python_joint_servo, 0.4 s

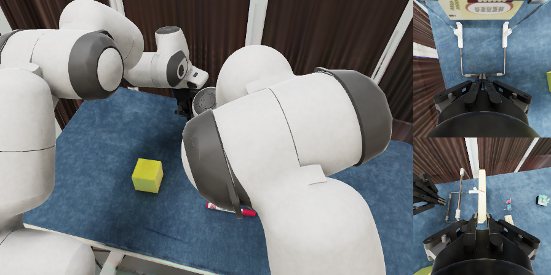R joints 56 26 -31 -127 -45 174 38, 566 32 114, 52 -4 -86, -14 -99 -4, 19. L joints 7 40 -11 -100 -4 138 55, 658 181 56, -3 -17 -98, -99 16 0, 1. Camera -99 -95 872, 63 18 -75, 28 -96 0
right.servo_j([0.971, 0.455, -0.538, -2.215, -0.782, 3.037, 0.664])
right.gripper.move(0.019)
left.servo_j([0.116, 0.692, -0.195, -1.742, -0.078, 2.402, 0.960])
left.gripper.move(0.001)

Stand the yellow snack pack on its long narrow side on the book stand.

right.servo_j([0.970, 0.453, -0.537, -2.221, -0.781, 3.036, 0.659])
right.gripper.move(0.000)
left.servo_j([0.114, 0.685, -0.193, -1.751, -0.077, 2.405, 0.957])
left.gripper.move(0.000)
